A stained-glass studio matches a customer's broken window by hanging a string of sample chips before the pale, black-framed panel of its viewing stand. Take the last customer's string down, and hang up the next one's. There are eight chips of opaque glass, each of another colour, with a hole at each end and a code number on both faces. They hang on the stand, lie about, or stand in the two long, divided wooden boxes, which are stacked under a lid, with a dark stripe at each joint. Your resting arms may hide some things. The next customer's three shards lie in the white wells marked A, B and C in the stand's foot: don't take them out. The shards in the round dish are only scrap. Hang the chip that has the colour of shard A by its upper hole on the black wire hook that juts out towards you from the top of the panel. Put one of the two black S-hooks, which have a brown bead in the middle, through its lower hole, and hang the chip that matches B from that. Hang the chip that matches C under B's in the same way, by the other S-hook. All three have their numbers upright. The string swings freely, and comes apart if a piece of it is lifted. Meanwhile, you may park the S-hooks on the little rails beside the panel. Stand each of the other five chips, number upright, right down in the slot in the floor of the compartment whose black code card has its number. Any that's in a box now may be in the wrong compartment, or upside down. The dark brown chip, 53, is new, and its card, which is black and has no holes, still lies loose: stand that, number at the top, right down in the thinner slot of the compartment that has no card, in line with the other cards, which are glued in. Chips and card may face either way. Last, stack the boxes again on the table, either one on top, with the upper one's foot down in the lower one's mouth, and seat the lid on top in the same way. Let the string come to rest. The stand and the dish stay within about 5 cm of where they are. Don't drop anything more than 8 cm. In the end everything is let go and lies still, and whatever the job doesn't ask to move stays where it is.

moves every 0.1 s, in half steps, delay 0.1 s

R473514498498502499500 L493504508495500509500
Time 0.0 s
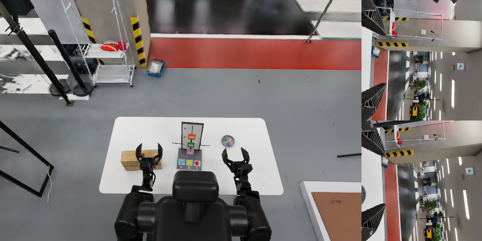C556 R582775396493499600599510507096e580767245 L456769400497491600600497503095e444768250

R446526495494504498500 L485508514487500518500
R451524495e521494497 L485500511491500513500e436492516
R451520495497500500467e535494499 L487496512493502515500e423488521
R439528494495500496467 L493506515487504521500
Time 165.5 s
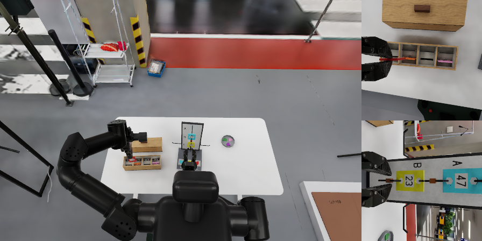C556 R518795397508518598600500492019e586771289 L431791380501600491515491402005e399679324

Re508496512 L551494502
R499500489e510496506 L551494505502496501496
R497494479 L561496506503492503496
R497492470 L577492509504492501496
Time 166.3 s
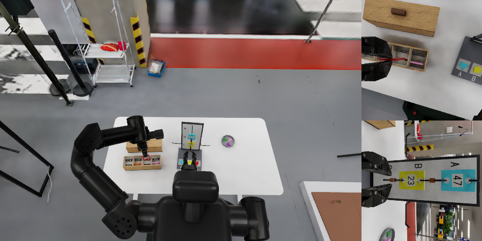C556 R518794390508517598600500492019e588771287 L454788382500600495527496404005e411678336

R497498476 L550494506
R476498485499492502540 L550494506503496500496
R459498486500486500540 L561494506503490500496
R449496485500482500534 L577492509503490500496
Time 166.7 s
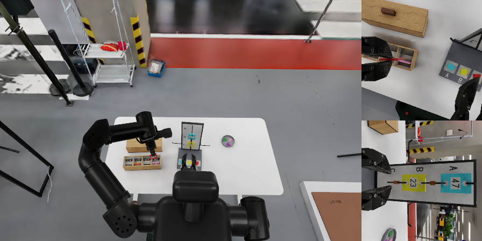C556 R514794387503518598600500497046e589771286 L463787382500600497532497405005e417679341

R468496491500488500517 L549496508
R460494489500486500507 L542496507503496500496
R439494484500478500500 L547496504504494501496
R428492479502474501500 L559494506504494501496
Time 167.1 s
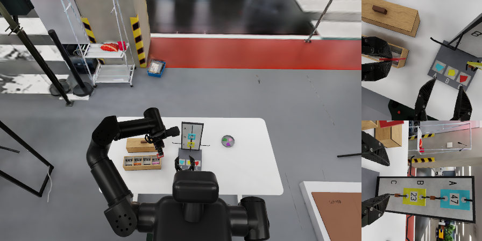C556 R504793384491518598600500509062e589771287 L474786384500600500536500407005e424679345

R429492481502474501500 L533496505e533488510
R434492482500476500500 L510498504e516486503
R442492484500480500500e490502505 L496500502
R452492488502484501500e490502502
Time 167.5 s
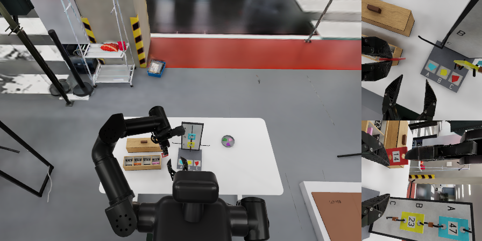C556 R490792381473517595596500527062e588771289 L478785384500600500538500407005e429678347

R465496488499490502500
R471498491500490500500
R474496493500490500500
R480496496500494500500
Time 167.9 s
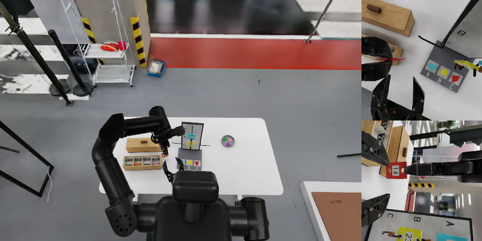C556 R485791379468517593594500533062e587771290 L478786384500600500538500407005e429678347

R483496496500496500500
R481496494500494500500
R483498496500494500500 Le506490500
R484498497499494502500 Le506488500
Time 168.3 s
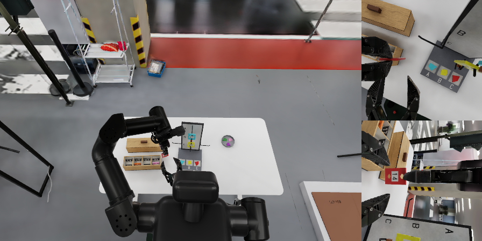C556 R482791378465517592593499536062e587771291 L478786384500600500538500407005e429677347

R487498497
R496498499
hold
hold
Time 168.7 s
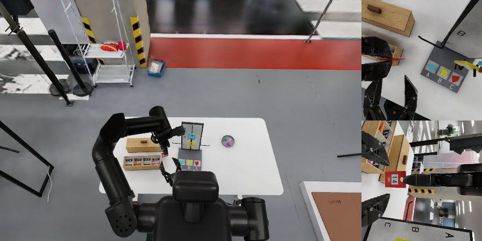C556 R481791378463518591593500537062e587771291 L478786384500600500538500407005e429676347

hold
hold
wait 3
R487506524506500502500
R476510548510500506500
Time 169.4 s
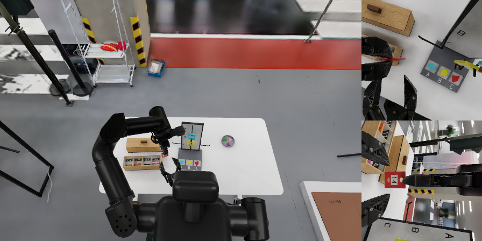C556 R479791380462515591592501538062e584771293 L478786384500600500538500407005e429676347

R475514553507500504500
R482510548
R491502529503500500460
R497498513503500500460
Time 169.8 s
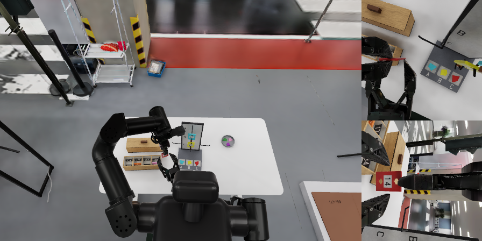C556 R476793388462512592592501538050e580771295 L478786384500600500538501407005e429676347

R500502503500500500460
R497500500500500500460
R497500500500500500460
R497500500500500500460
